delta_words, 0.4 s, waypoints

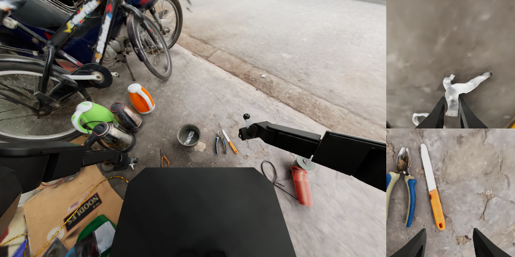R 305 602 290, -4 97 25, 98 -1 19, 50. L -434 737 143, 0 100 1, 8 1 -100, 15. Base. Camera 752, -1 87 49, 100 1 0

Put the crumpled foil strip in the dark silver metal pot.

R right 0 tipaway 0 open 1 L right 0 tipaway 0 close 11 B500500500
